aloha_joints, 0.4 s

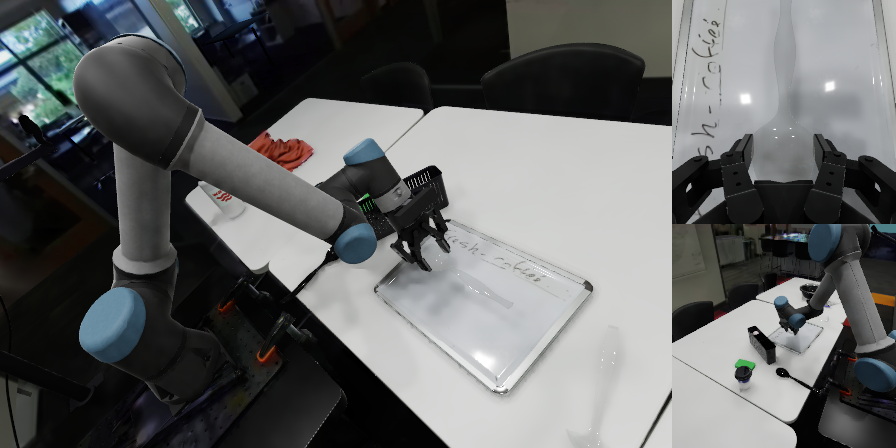R joints -208 -49 114 -164 -114 67, 528 -250 67, -6 -43 -90, -99 13 0, 53. Camera 196 -630 677, 31 72 -62, 66 -63 -40
[-3.639, -0.856, 1.985, -2.869, -1.995, 1.165, 0.63]

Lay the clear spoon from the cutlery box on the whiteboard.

[-3.640, -0.801, 1.978, -2.918, -1.994, 1.163, 0.15]
